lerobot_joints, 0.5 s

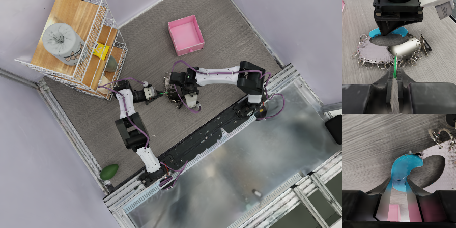R joints 43 110 74 -53 0 -117, 288 -80 19, 0 1 -100, 35 94 1, 28. L joints -14 128 87 -71 74 112, 312 64 66, -35 -90 -26, -93 36 1, 3. Camera 90 154 1181, 9 -6 -99, -58 -81 0
{"right_j1.pos": 43.1, "right_j2.pos": 110.3, "right_j3.pos": 73.8, "right_j4.pos": -52.8, "right_j5.pos": 0.3, "right_j6.pos": -116.6, "right_grip.pos": 34, "left_j1.pos": -14.4, "left_j2.pos": 127.5, "left_j3.pos": 87.1, "left_j4.pos": -71.5, "left_j5.pos": 74.0, "left_j6.pos": 111.9, "left_grip.pos": 4}

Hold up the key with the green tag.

{"right_j1.pos": 43.2, "right_j2.pos": 110.6, "right_j3.pos": 73.5, "right_j4.pos": -53.6, "right_j5.pos": 0.5, "right_j6.pos": -116.5, "right_grip.pos": 0, "left_j1.pos": -14.4, "left_j2.pos": 127.5, "left_j3.pos": 87.1, "left_j4.pos": -71.5, "left_j5.pos": 74.7, "left_j6.pos": 111.9, "left_grip.pos": 0}
